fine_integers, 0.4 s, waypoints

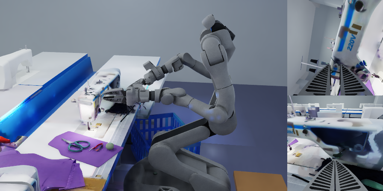R 472 -151 144, 86 18 -47, 20 -98 -1, 0. L 547 151 200, 99 14 0, 4 -24 -97, 25. Camera 110 1778 810, 13 -93 -34, -99 -14 0
47171,-15142,14438,-25930,-2601,-15491,0,54704,15126,19975,-14320,9681,-12876,2494

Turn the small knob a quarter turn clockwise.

47169,-15139,14435,-25941,-2590,-15492,0,56179,15247,19870,-14331,9712,-12869,2457
